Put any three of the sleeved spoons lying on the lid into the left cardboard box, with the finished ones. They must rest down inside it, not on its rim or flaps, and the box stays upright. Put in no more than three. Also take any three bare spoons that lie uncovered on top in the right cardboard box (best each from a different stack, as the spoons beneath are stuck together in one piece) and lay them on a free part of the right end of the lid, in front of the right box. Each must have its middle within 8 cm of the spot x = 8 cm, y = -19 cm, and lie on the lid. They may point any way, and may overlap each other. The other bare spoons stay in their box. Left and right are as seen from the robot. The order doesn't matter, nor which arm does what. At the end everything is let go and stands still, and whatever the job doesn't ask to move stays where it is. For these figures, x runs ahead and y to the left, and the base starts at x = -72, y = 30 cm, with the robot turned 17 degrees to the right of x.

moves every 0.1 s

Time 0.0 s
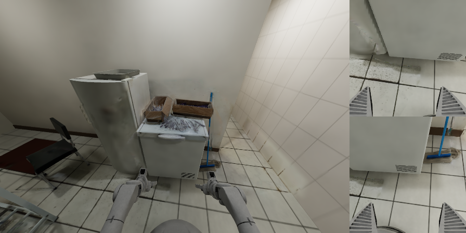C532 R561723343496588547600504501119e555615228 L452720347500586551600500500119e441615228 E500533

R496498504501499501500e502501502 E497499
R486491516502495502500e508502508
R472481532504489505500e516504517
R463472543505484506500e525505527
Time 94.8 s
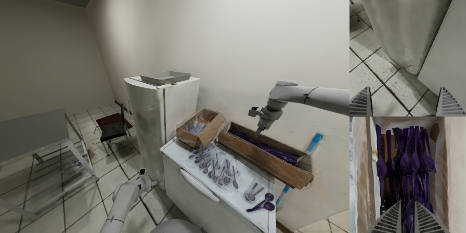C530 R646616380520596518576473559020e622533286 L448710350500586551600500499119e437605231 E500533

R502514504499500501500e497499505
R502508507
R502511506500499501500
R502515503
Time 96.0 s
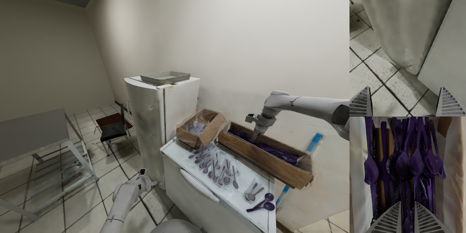C530 R649632386517597516576477561020e617539293 L448710350500586551600500499119e437605231 E500533

R501515503
R500515502499500501500
R500515502
R501515502
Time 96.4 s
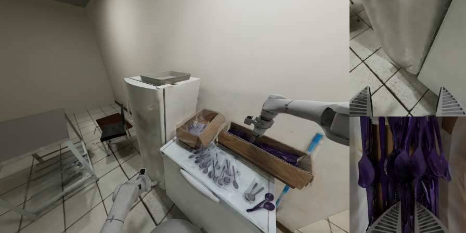C530 R650637387516598515576478561020e614542296 L448710350500586551600500499119e437605231 E500533

R501515502
R501513502
R501511501
R500509501
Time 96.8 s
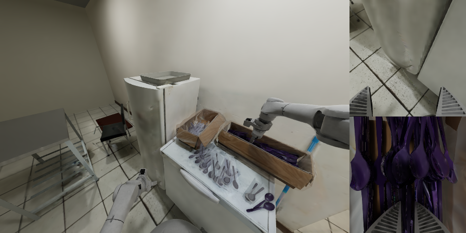C530 R650642388516598515576478561020e612545297 L448710350500586551600500499119e437605231 E500533

R500507501
R500506501
R500506501
R500504501500500501495
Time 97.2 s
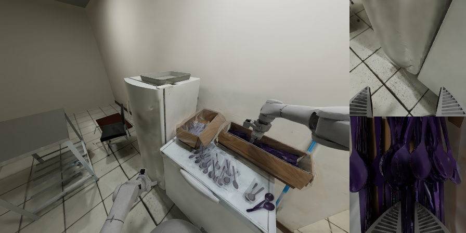C530 R651644388516598515576478561020e611546298 L448710350500586551600500499119e437605231 E500533

R499502500500500501495
R498501500500500501494
R499500500500500500494
R499500500500500500495
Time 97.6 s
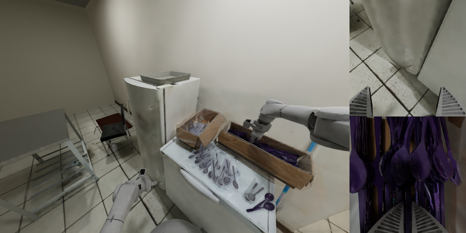C530 R651645388515598515576478562010e610546298 L448710350500586551600500499119e437605231 E500533

R499500499500500500495
R500500499500500500495
R501500499500501500495
R501500499500501500495
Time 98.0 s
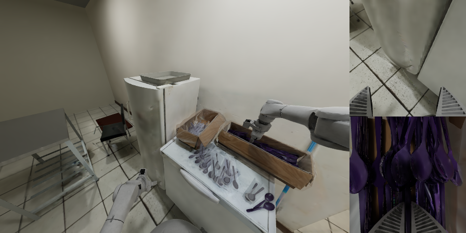C530 R650645388515598515576478562008e610546298 L448710350500586551600500499119e437605231 E500533

R500500499500500500495
R499496499500500500507
R499492499
R499488499
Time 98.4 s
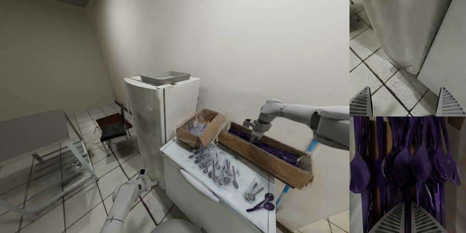C530 R650643388515598515576479561008e611545297 L448710350500586551600500499119e437605231 E500533

R499486498
R499484497
R499484497
R501490498
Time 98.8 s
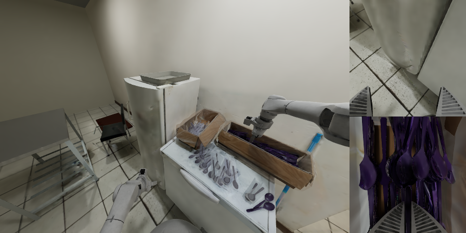C530 R648638387515598515576479561008e614542296 L448710350500586551600500499119e437605231 E500533

R500491497
R497489495500501501500
R496487494
R496487494500501501500
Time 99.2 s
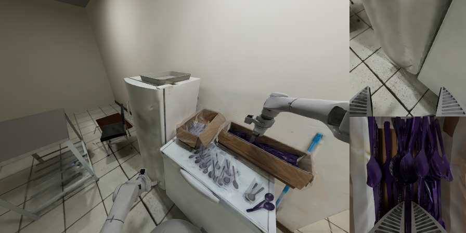C530 R647634385514598515577480561008e616539294 L448710350500586551600500499119e437605231 E500533

R497492496
R497492496500501501500
R495490493
R497493495
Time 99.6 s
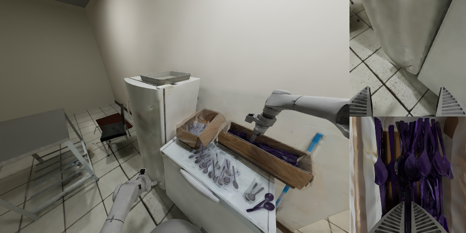C530 R645630383513598515578481560008e618537292 L448710350500586551600500499119e437605231 E500533

R497493495500501501500
R495491493500502501500
R497493495
R497492496
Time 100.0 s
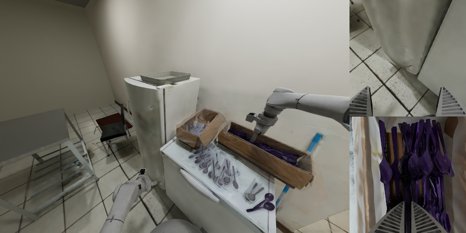C530 R643628381512598514579482559008e620536290 L448710350500586551600500499119e437605231 E500533

R495490494500501501500
R494488493500502502500
R494488493
R496493496
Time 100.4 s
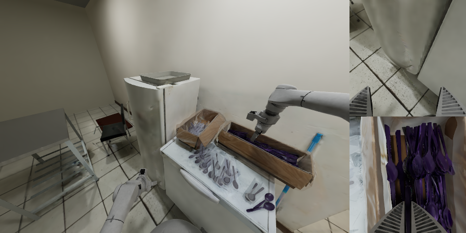C530 R641624379510598514580483557008e621534288 L448710350500586551600500499119e437605231 E500533

R497493495500501501500
R495491493
R496493495
R496493495500501501500
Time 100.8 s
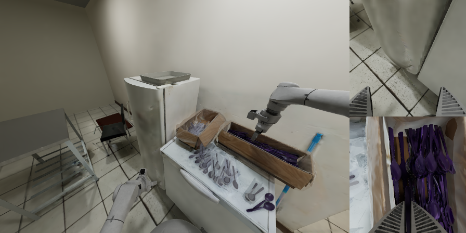C530 R639621377509599514581484556008e622533286 L448710350500586551600500499119e437605231 E500533

R495491493500502502500e503490496
R496493496e502490497
R498487501
R495488496500501501500
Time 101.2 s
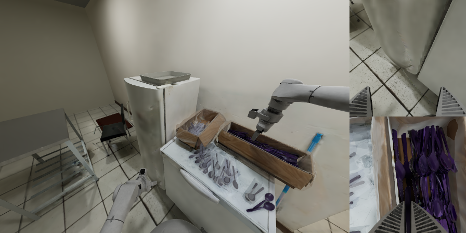C530 R637618374507599514582486555008e623530285 L448710350500586551600500499119e437605231 E500533

R497492496
R497492496
R496491493500501500500
R498493496
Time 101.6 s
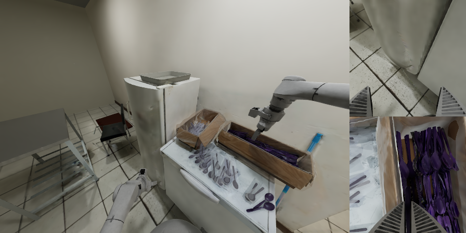C530 R635615373506599513583487554008e624529284 L448710350500586551600500499119e437605231 E500533

R500497499
Re501495498
Re501495498
R501495504
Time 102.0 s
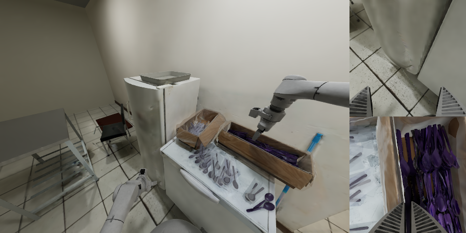C530 R635615372507599513584487553008e624528284 L448710350500586551600500499119e437605231 E500533

R500498503
hold
hold
hold
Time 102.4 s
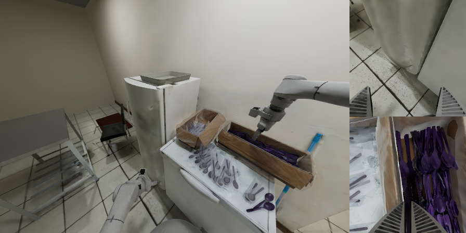C530 R635615372507599513584487553008e624528284 L448710350500586551600500499119e437605231 E500533

hold
hold
R494503498499498500500e500500499
R478513493497493500500e499499501
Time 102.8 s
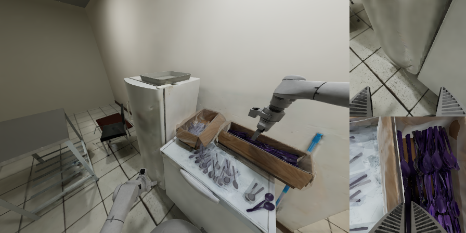C530 R633616371507599512582488556008e624527284 L448710350500586551600500499119e437605231 E500533

R457526483493486499500e498497503
R441535470490481498500e496495506
R433540453487477498500e496493507
R435542433484476498500e495491507
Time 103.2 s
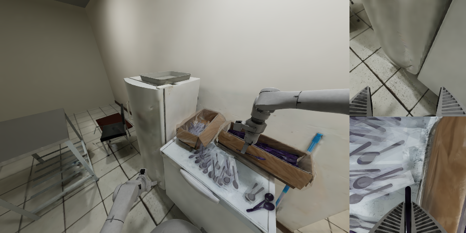C530 R610633354507600496564498577008e623526285 L448710350500586551600500499119e437605231 E500533

R443539418483476499500e495489507
R456533407482478499500e496487506
R468523406483481499500e496487506
R481513413485484499500e497488505
